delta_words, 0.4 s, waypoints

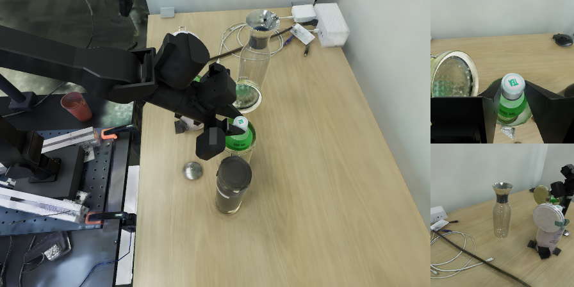R 52 415 262, 81 58 -1, -1 -1 -100, 27. Camera 616, 1 89 46, 100 -1 0

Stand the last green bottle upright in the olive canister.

R right 0 tipaway 0 open 21
